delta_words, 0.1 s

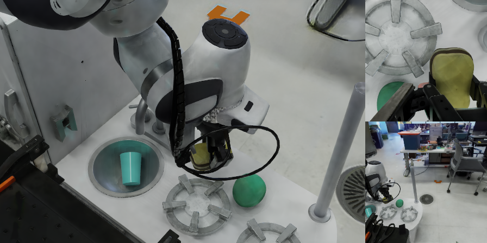R 57 801 621, -2 99 12, -27 -12 95, 41. Camera 878, 0 75 66, 100 0 0

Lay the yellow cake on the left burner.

R left 20 up 5 near 57 tipnear 1 ccw 20 close 40
